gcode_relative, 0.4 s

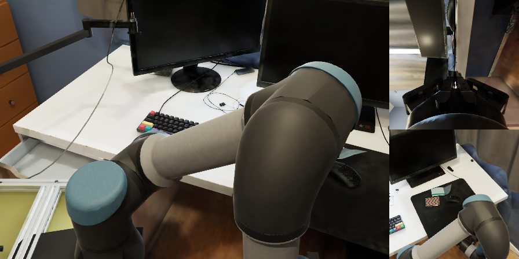R 141 -409 4, 99 -11 1, 1 0 -100, 4. Camera -502 -176 785, 80 -2 -60, -2 -100 0

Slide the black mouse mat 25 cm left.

G91 G1 X14.7 Y41.1 Z0.1 A0.1 B-0.1 C1.7 S0.2
